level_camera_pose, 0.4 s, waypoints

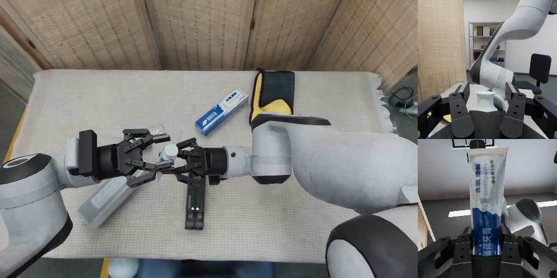R -118 621 200, -96 -27 -10, 11 -4 -99, 32. L -107 536 199, 98 -1 20, 20 -1 -98, 52. Camera 864, -1 92 39, 100 1 0
R470655300404473490511496401032 L473634300598499520520499402052

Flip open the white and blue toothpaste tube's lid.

R471655300404473490511497401000 L475636301598500521521500402052
